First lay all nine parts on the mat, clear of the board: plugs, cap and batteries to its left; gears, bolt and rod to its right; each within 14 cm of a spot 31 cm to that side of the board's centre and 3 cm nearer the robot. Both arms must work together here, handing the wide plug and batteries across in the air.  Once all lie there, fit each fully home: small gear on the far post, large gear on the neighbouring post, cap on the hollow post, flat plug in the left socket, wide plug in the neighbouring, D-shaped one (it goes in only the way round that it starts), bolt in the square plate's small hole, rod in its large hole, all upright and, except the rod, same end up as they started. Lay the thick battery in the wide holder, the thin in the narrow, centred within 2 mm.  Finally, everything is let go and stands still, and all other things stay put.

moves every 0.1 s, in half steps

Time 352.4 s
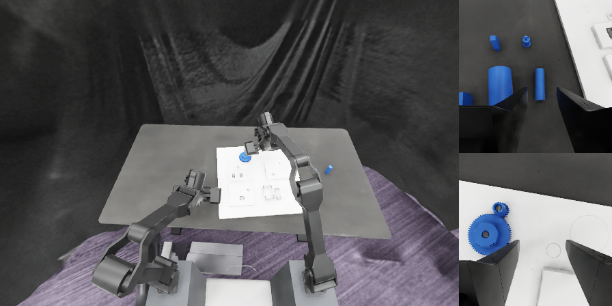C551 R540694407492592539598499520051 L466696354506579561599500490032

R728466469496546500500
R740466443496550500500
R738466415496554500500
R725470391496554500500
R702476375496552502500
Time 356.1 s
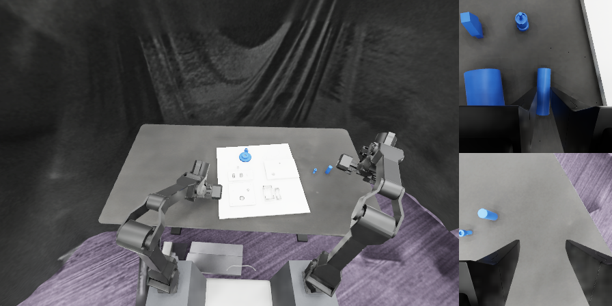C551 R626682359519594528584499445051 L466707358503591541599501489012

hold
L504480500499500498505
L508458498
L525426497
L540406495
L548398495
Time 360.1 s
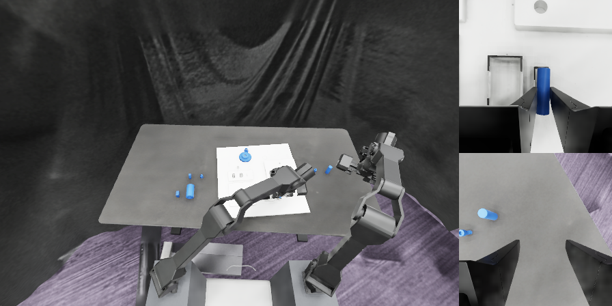C551 R626682359519594528584499445051 L549702354504594535600493507012

L500508500
L499504503
L499506503
L499506503501502502500
L500506500503502501500
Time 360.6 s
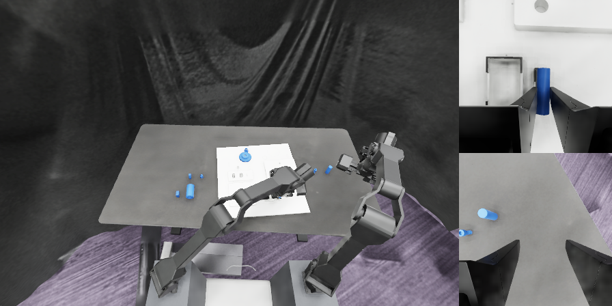C551 R626682359519594528584499445051 L549703354504594535600494507012

L500506500504500500500
L499508498507500501500
L499506498509500500500
L501506497509500500500
hold
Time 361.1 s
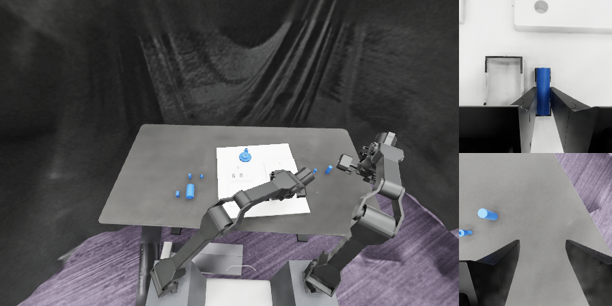C551 R626682359519594528584499445051 L549704354503591541600494506012

hold
hold
hold
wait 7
L498498501500500500514
L500498500500500500512
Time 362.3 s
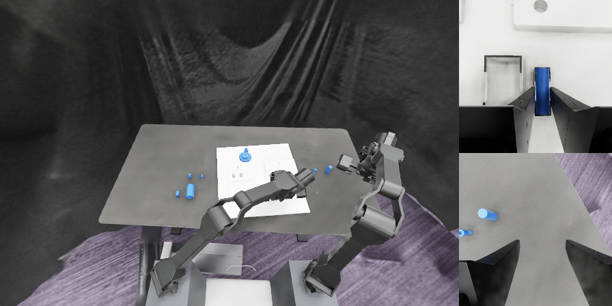C551 R626682359519594528584499445051 L549704354504591541600493506021

L500488500500500500507
L498476501
L494468501
L490464502
L492478502500500500529
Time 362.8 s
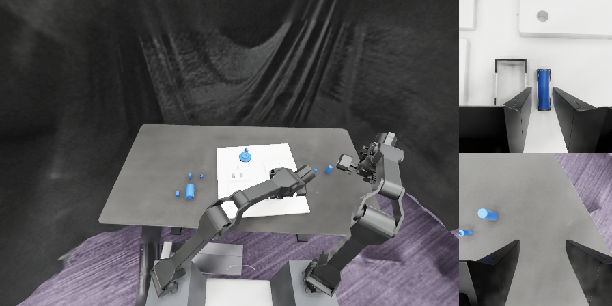C551 R626682359519594528584499445051 L547699354503591541600494506028

L496492502500500500529
L500498500500500500517
hold
L503496501
hold
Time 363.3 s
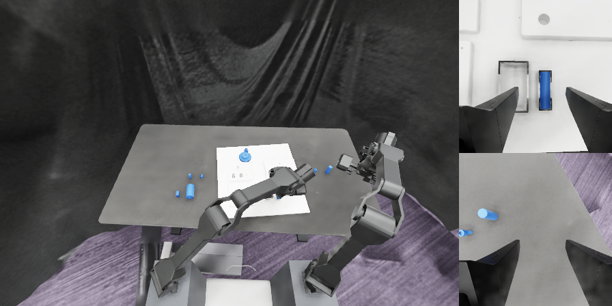C551 R626682359519594528584499445051 L547698354503591541600494506052

hold
hold
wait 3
L490500507
L466498522498500501500
L431494542495500504500
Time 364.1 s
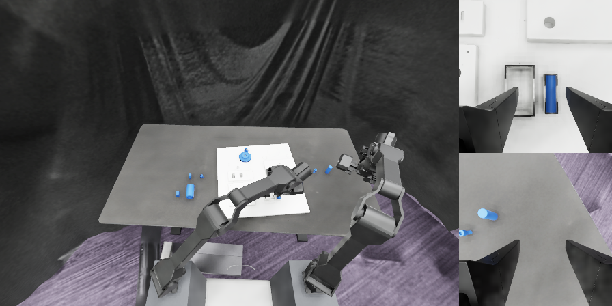C551 R626682359519594528584499445051 L543698357502592540600495506052

L396492556494500507500
L365490561493500508500
L340492558491500509500
L321494546490500507500
L310498527489500505500
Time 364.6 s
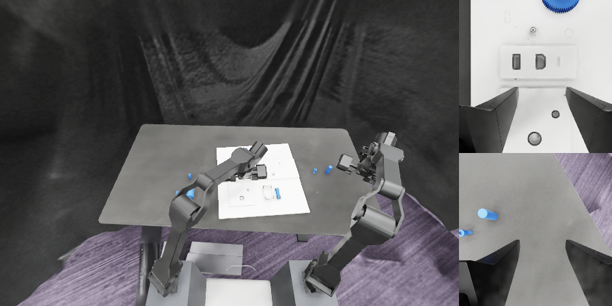C551 R626682359519594528584499445051 L505695370497595532600501507052

L311504505491502504500
L316506487493502503500
L332512469492502502500
L353514457493500499500
L379514452495502498500
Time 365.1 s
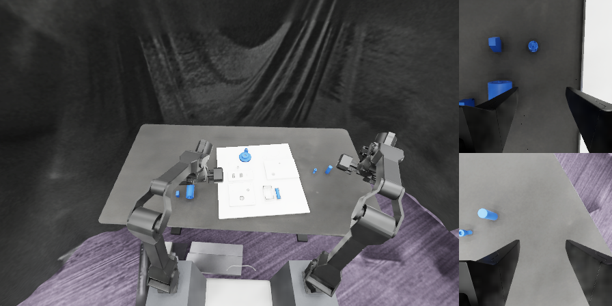C551 R626682359519594528584499445050 L463697364497597525600502506052

L406514453
L432512461
L462508474
L484502490
hold
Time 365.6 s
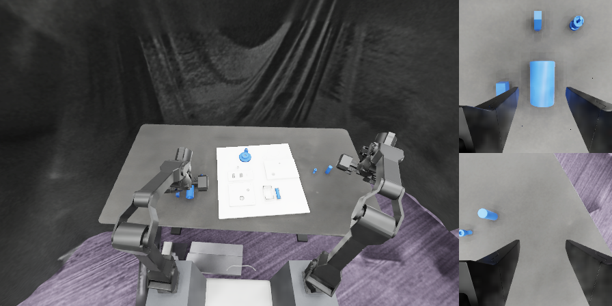C551 R626682359519594528584499445050 L451698357498597524600501505052

hold
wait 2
L501512502
L503522503497500499500
L502518504
L502518504
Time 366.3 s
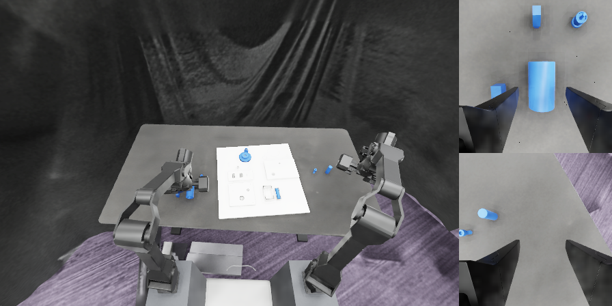C551 R626682359519594528584499445050 L451701357498597524600500505052

L500518504
L499518503
L498516501
L501516502
L501510502
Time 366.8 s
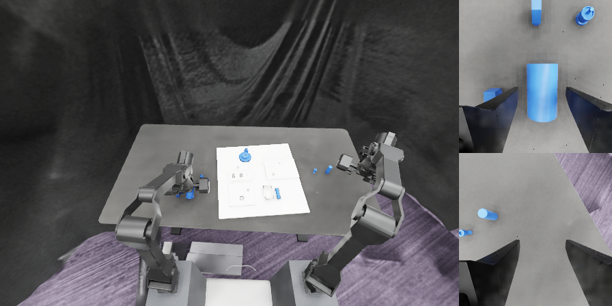C551 R626682359519594528584499445050 L451705358498597524600500505052

L500504500500500500473
L498502501501500502473
L500502500500500500487
hold
L500500500498500501495
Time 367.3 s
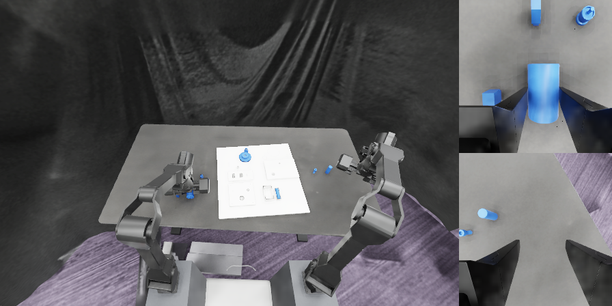C551 R626682359519594528584499445050 L451706358499597524600500505030

L500500500501500502495
L500488500500500500505
L501476497
L505466502
L512464501
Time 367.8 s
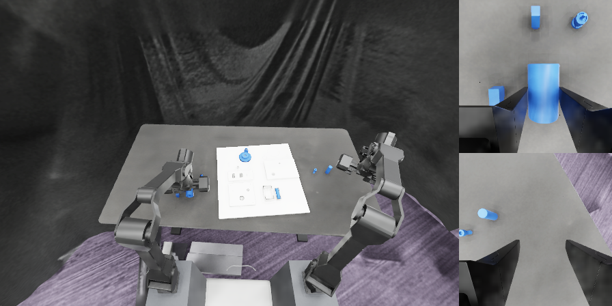C551 R626682359519594528584499445050 L451702358498597523600501505030

L509476500
L503490501
hold
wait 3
L505498502
L520494511
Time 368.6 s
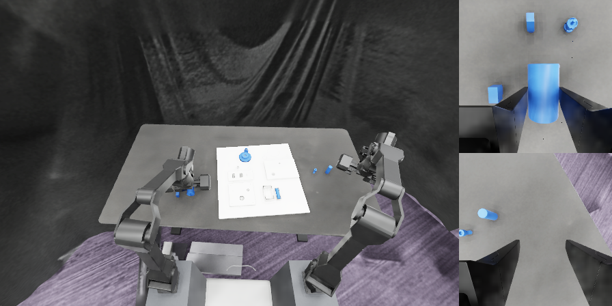C551 R626682359519594528584499445050 L454699358499597524600500505030

L540490521
L561486532
L582484535497500499500
L600482536
L616482533
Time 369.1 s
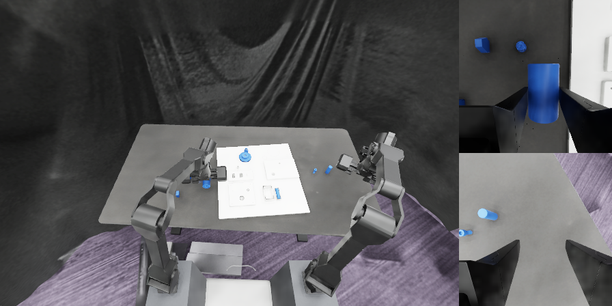C551 R626682359519594528584499445050 L473696367499597522600500504030

L632484523500498500500
L642488512
L647494499
L647496486
L643500472
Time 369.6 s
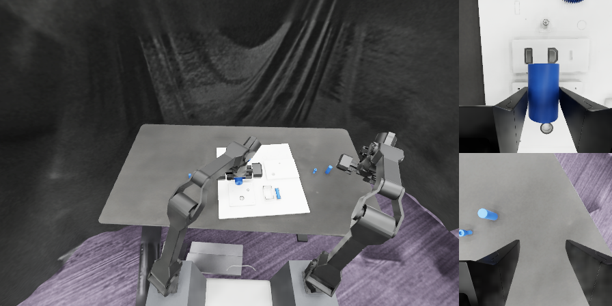C551 R626682359519594528584499445050 L509694367498597523600501505030

L634502461
L620504454502498499500
L603506451
L580508455
L557506465
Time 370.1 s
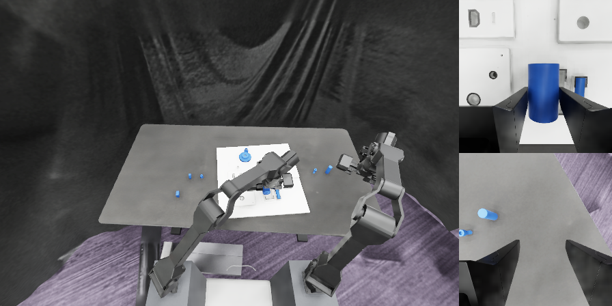C551 R626682359519594528584499445050 L535696356498597524600501506030

L532504479
L512502492
hold
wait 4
L500504500
L499510498
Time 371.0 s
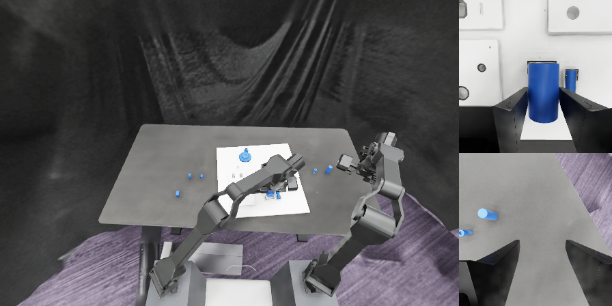C551 R626682359519594528584499445050 L538697354497597524600501506030

L497510499
L500508500
L501506502
L500508500
L500508500
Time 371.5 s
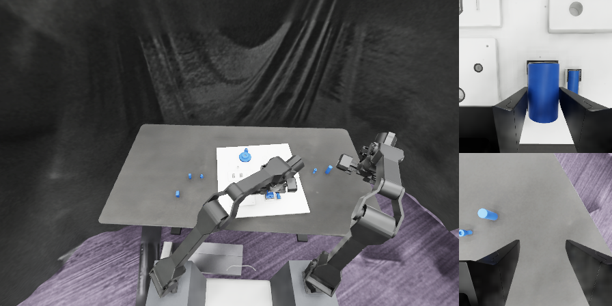C551 R626682359519594528584499445050 L538699354497597524600501506030

L500510500
L500508500
L497508499
L500508500
L500508500
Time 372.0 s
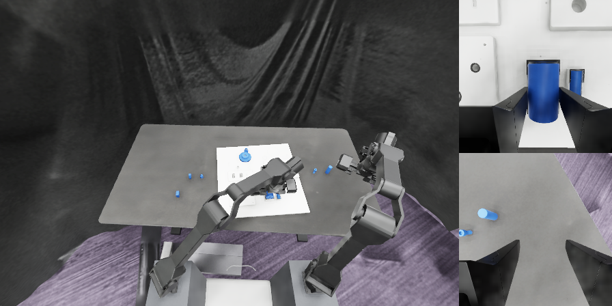C551 R626682359519594528584499445050 L538701354497597524600501506030

L500508500
L498512501
L500510500
L500510500
L500504500
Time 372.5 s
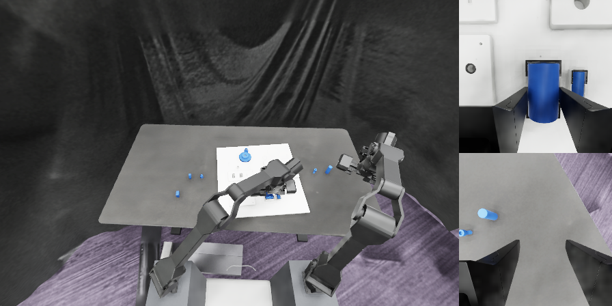C551 R626682359519594528584499445050 L538703354498597524600501506030

hold
hold
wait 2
L500500500501500497521
L500498500502500499521
L497476499500500500514
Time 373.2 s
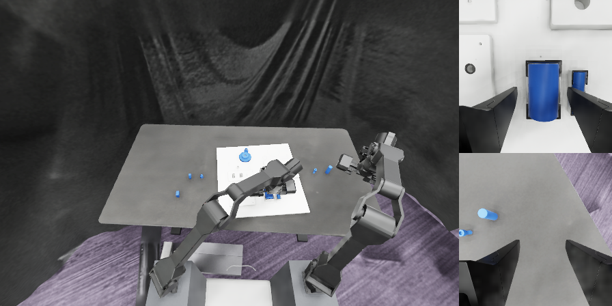C551 R626682359519594528584499445050 L538703354498597524600500506055

L499450498
L486436504
L477434506
L482462504
L494488501
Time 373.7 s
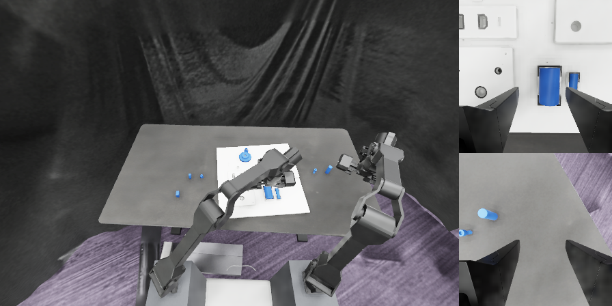C551 R626682359519594528584499445050 L535690356498597524600501507051

hold
hold
hold
hold
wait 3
L494500507
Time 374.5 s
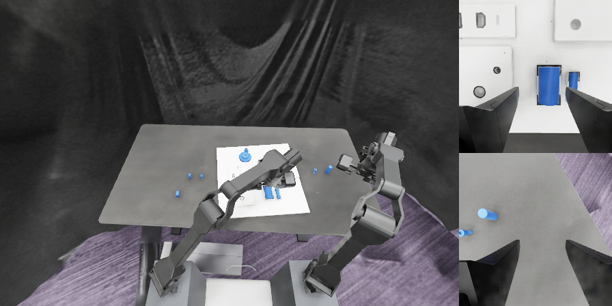C551 R626682359519594528584499445050 L535691355498597524600501506051

L478502523500502500500
L452506544500506500500
L424510561500508500500
L403514571501510497500
L384518573504512498500
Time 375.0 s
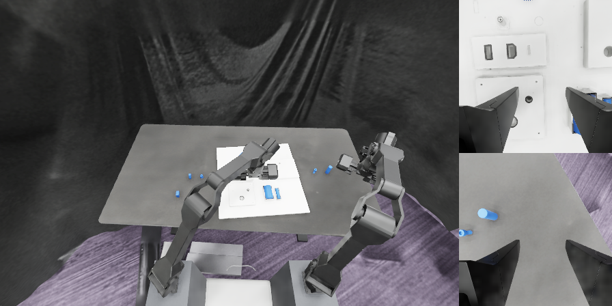C551 R626682359519594528584499445050 L518693368501597524600499500051

L369520569505512498500
L355522557506512499500
L349522545506514499500
L351522531507514501500
L360524516510512502500
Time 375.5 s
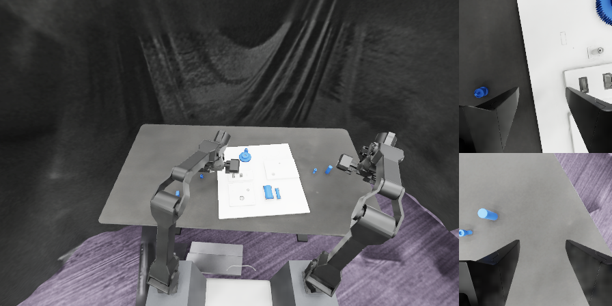C551 R626682359519594528584499445050 L481698379505596529599498489051

L380522502511512504500
L401518495508510503500
L426514492506508504500
L455508494505504502500
L483504497
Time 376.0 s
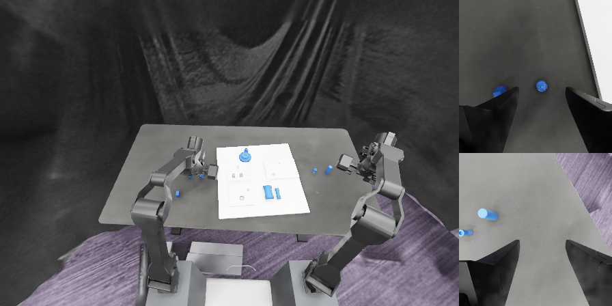C551 R626682359519594528584499445050 L461701378505594534598501482051

hold
hold
hold
hold
L501512502499502498479
L503522503499502498479
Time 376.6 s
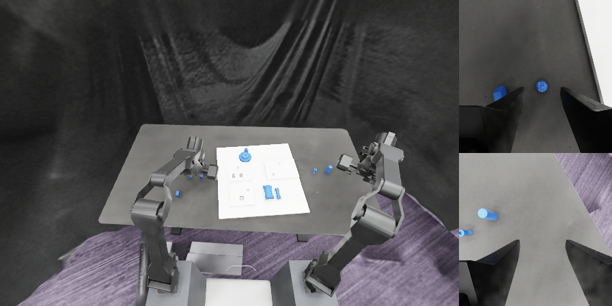C551 R626682359519594528584499445050 L462702378506594534598500482030

L503518503497500499491
L502516504498500501509
L501516506
L502518504
L501516502
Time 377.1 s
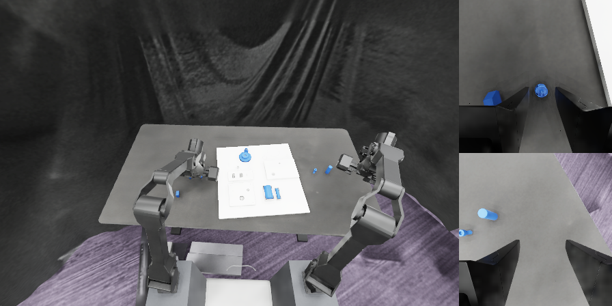C551 R626682359519594528584499445050 L462706379506594533598500482028

L501516502
L499510503500500500479
L500504500500500500479
L498500501500500500489
hold
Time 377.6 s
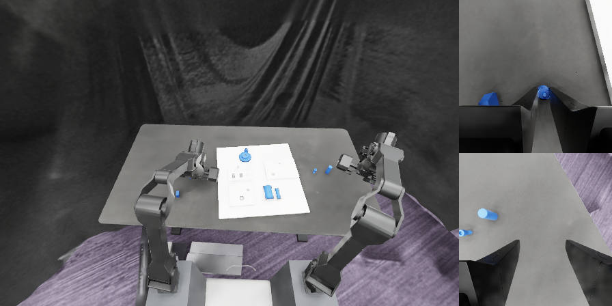C551 R626682359519594528584499445050 L462708379507594533598500481010

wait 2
L502488499
L500476500
L507466501
L512462503
L510476502
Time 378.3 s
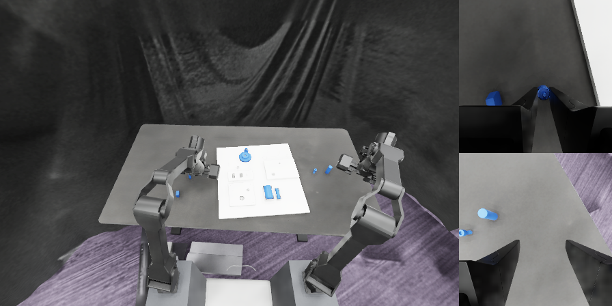C551 R626682359519594528584499445050 L464702379507594533598500481010

L503492501
hold
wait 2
L508500503
L532496516500508500500
L562490531502514499500
